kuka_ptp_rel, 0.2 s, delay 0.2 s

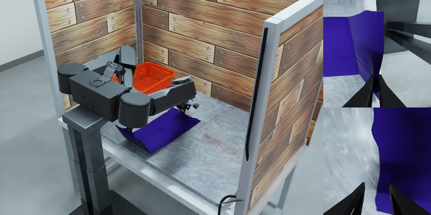R joints -77 -2 117 -30 118 -40 -41, 604 -29 33, 22 0 -97, -97 4 -22, 40. L joints 85 -3 -110 135 92 36 -70, 144 -16 162, -17 2 -99, -98 9 17, 8. Camera -787 -993 1208, 64 53 -56, 64 -77 0

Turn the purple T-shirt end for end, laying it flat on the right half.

R: PTP_REL {A1 0.32, A2 -0.18, A3 0.16, A4 0.55, A5 0.29, A6 -0.11, A7 0.48}
R: GRIP(39.3)
L: GRIP(0.0)
